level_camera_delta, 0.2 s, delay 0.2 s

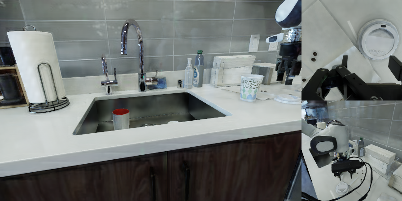R 594 151 648, 4 100 2, -29 3 -96, 69. Camera 231, -1 32 95, 100 4 0

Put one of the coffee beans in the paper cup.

R433515619497508505455
